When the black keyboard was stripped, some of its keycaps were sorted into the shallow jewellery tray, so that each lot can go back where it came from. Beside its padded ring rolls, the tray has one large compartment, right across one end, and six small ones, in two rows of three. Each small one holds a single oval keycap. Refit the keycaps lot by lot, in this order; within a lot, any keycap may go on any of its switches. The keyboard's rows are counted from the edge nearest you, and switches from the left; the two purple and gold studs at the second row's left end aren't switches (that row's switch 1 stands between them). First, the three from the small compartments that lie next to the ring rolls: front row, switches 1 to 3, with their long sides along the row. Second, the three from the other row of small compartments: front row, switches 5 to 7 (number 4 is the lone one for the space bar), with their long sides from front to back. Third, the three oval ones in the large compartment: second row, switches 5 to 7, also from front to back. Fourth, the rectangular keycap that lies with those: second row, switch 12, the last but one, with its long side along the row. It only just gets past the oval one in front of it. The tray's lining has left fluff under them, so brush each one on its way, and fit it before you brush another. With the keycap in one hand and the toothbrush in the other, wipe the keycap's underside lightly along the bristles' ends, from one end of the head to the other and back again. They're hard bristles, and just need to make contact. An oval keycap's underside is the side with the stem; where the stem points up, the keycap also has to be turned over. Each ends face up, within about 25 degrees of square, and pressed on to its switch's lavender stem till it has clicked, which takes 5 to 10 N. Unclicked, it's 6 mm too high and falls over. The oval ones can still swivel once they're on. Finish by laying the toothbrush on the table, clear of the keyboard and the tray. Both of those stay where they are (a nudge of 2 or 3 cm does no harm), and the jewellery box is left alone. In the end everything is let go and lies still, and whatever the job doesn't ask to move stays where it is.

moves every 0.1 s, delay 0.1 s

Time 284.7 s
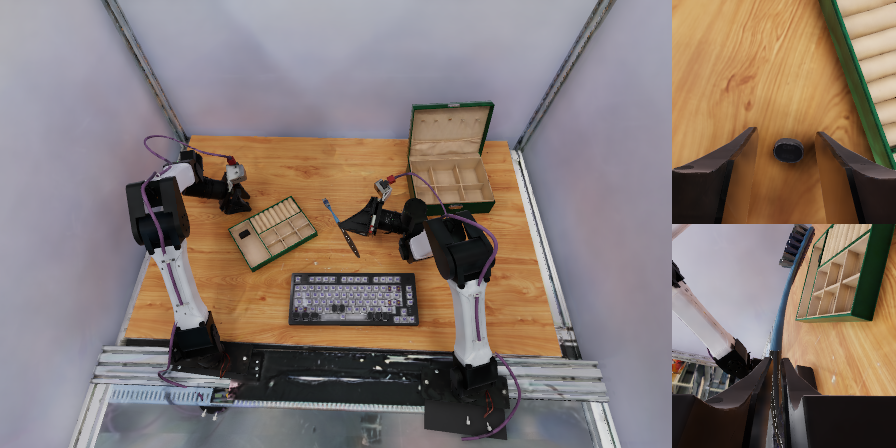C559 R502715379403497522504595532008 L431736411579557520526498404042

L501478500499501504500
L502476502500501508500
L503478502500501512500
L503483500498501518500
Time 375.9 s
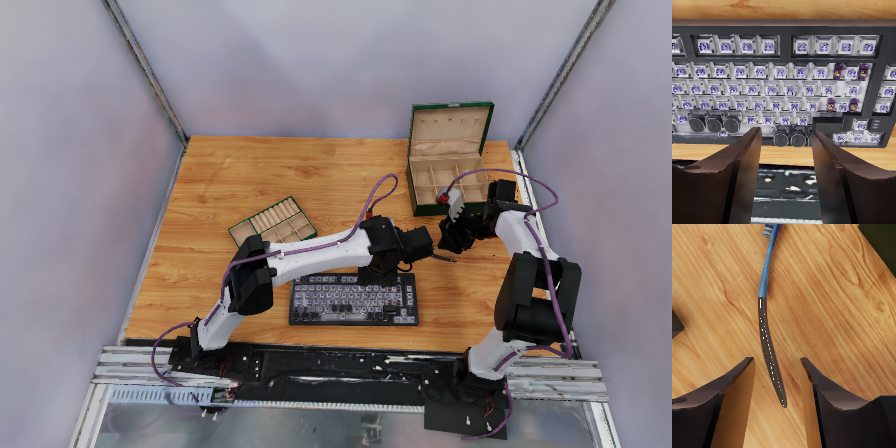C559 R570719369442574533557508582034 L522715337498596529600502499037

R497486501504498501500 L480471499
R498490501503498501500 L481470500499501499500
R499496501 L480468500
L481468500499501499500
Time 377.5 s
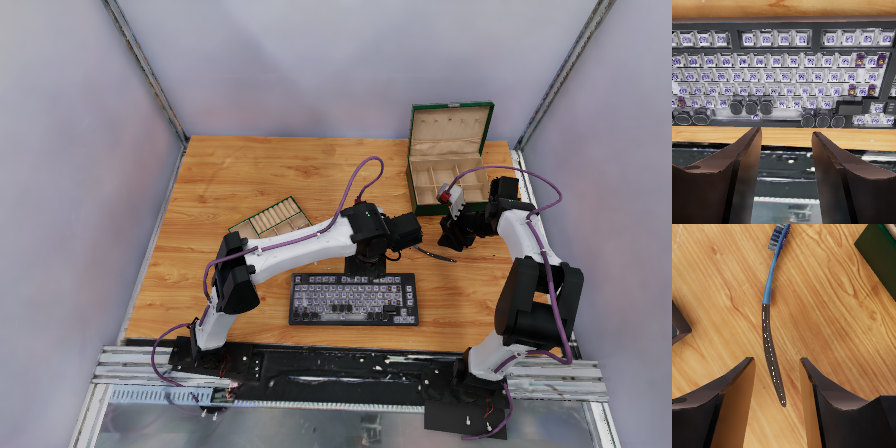C559 R569715369440572534555506583034 L514704338498596529600503498037

L502506500
L501506500
L501506500
L501506500
L501505500
L501505500
L501505500
L501504500
L501503500
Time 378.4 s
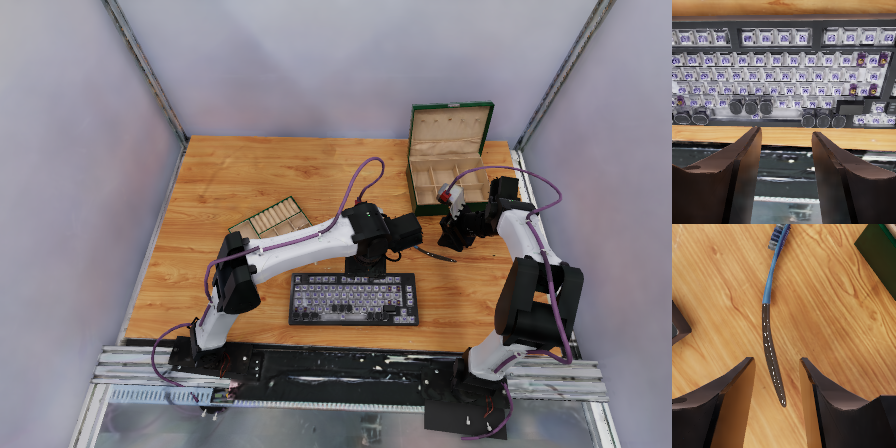C559 R569715369440572534555506583034 L514705337497596528600503498037

hold
hold
hold
hold
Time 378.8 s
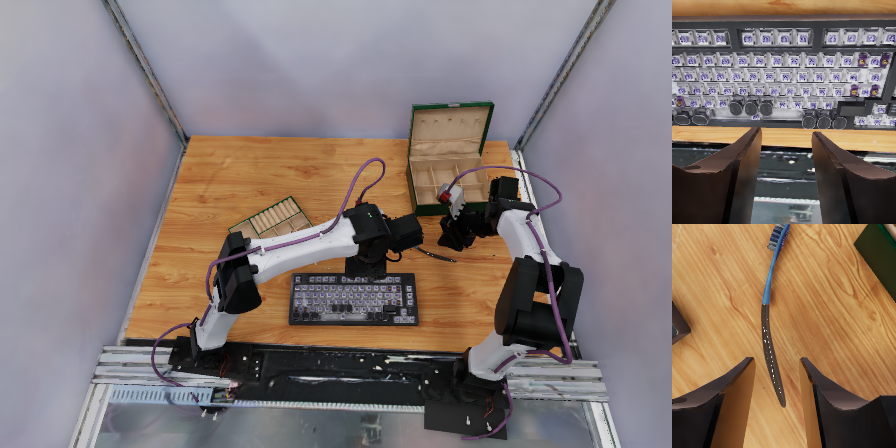C559 R569715369440572534555506583034 L514706337497596528600504498037

hold
hold
hold
hold
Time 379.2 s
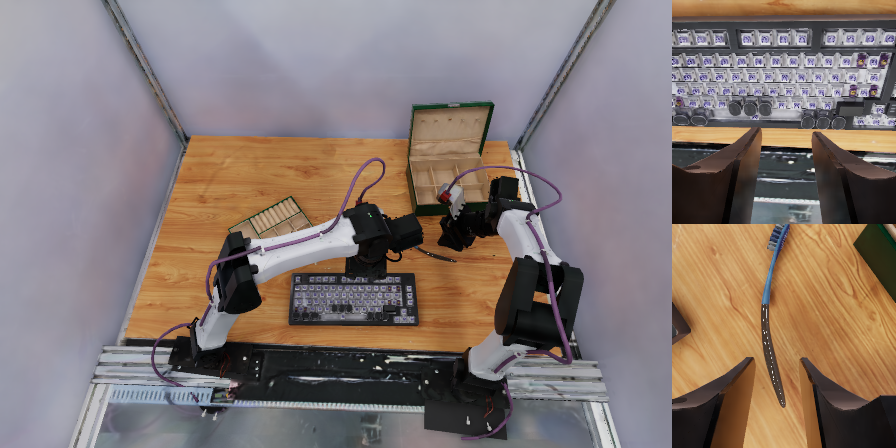C559 R569715369440572534555506583034 L515706338497596528600504498037

hold
hold
hold
hold
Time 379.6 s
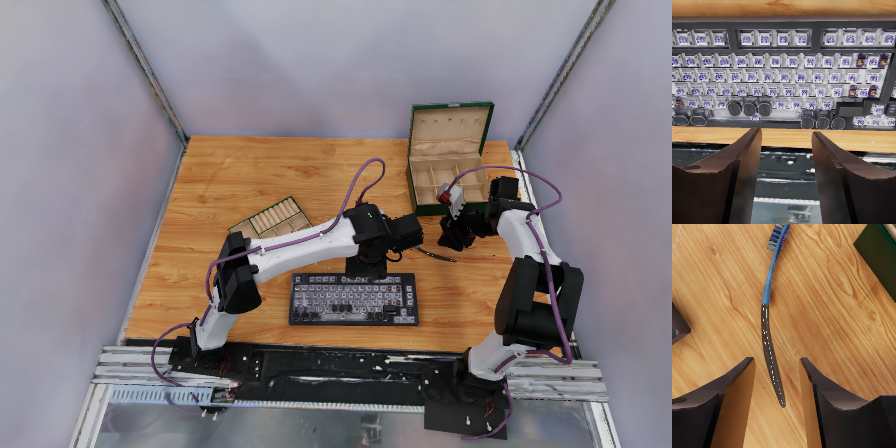C559 R569715369440572534555506583034 L515706338497596528600504498037

done
